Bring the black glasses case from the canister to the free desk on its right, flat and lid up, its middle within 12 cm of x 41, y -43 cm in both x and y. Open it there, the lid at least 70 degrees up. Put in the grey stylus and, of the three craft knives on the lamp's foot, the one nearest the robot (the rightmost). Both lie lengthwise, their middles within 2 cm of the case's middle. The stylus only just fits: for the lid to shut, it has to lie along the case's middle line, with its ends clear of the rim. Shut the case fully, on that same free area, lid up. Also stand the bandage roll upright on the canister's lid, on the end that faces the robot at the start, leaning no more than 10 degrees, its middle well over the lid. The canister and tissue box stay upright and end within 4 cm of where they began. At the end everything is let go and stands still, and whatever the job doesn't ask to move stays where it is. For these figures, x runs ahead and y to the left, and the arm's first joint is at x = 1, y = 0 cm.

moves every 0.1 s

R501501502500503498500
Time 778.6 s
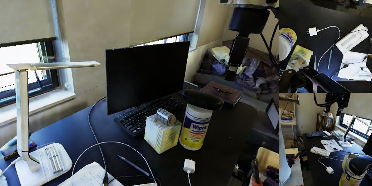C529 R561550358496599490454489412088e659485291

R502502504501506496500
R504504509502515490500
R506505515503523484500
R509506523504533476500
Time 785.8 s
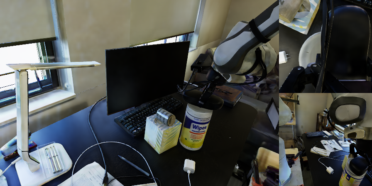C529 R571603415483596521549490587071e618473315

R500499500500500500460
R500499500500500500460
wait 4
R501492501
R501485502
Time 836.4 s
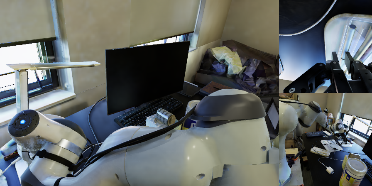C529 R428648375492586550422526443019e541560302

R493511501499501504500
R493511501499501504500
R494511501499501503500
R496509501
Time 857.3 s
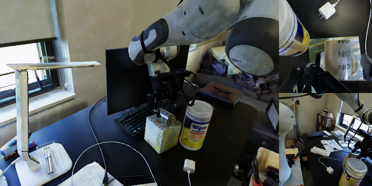C529 R535617404523589462414500449072e557507328

R502515506503497502500
R500510507502497502500
R499508508502497502500
R499508508502497502500
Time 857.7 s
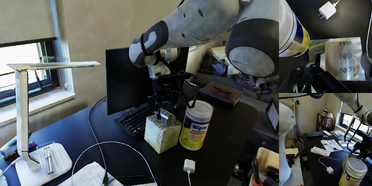C529 R535618404523590462414500448072e557507327

R499508508502497501500
R500508507502498501500
R500506505
R501505504
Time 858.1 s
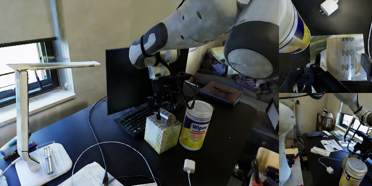C529 R535620406523591464415500447072e556508327

R501502502
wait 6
R499499500
R498499500
R498499499
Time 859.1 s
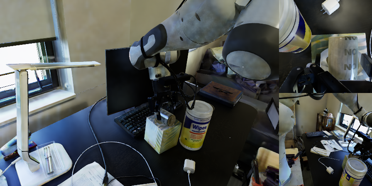C529 R535620406523591464415500447072e556508328

R498499499500500500460
R499499500500500500460
R499498500500500500460
R499498500500500500460
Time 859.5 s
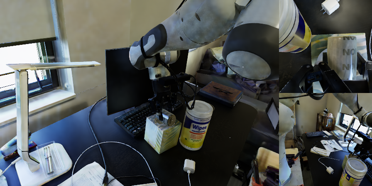C529 R535620406523591464416500446047e556508327

R499499500500500500460
R500499499500500500460
R500499499500500500460
R500499499500500500460
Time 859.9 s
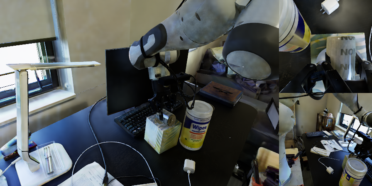C529 R535620406523591465416500446042e556508327

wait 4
R501492500
R501484500
R504468500506503499490
R507453501512506499490
R511448500523512499490
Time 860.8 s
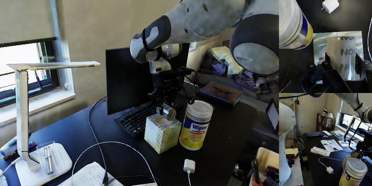C529 R535612409521593470414503449042e559504323

R514451496532516499490
R517460491538519499490
R520467489540520499490
R523471491542521499490
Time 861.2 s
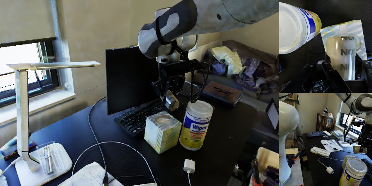C529 R536600409518598497408516465042e565496305

R526470498544521499490
R531469505547522498490
R532466510549522498490
R537466512551522498490
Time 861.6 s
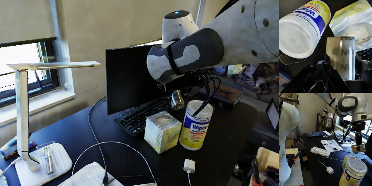C529 R542596406521594528403524493042e570501280

R540465514553522498490e498612407
R546467515554521498490e502625416
R549470515554521498490
R551473515553520497490
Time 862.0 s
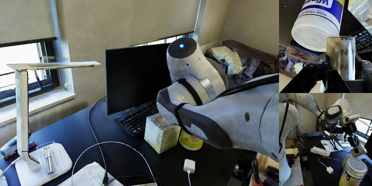C529 R555595408534571562406521528042e570529257

R549473515551518498490
R544475513545516499490e519601472
R540477511538513500490e519579483
R527478509529509501490
